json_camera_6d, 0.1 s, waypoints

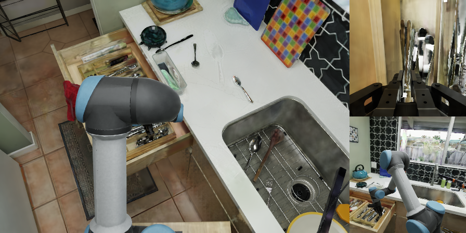R -114 92 1339, 13 74 66, -38 -58 72, 10. Camera 1058, 0 -51 -86
{"arm": {"position": [-0.114, 0.092, 1.339], "rotation": [-0.915, 0.346, -0.208, -0.383, -0.580, 0.719], "gripper": 0.010}}

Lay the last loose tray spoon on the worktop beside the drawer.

{"arm": {"position": [-0.113, 0.096, 1.341], "rotation": [-0.912, 0.352, -0.209, -0.388, -0.580, 0.717], "gripper": 0.010}}
